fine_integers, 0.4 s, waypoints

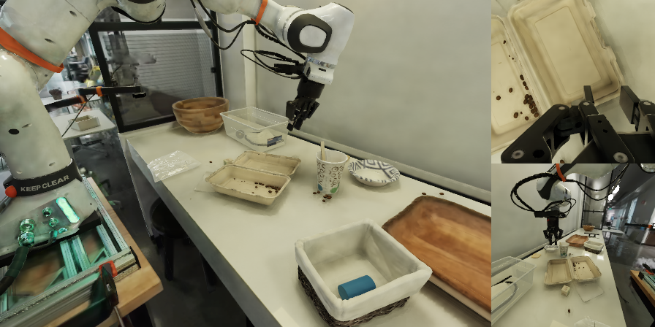R 659 -199 166, -13 30 -94, 99 -4 -15, 35. Camera 34 -681 430, 57 68 -45, 75 -66 -5
65913,-19879,16625,-20576,-19287,-1554,3457

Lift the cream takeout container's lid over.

66105,-10151,8446,-15892,-23075,3865,3388
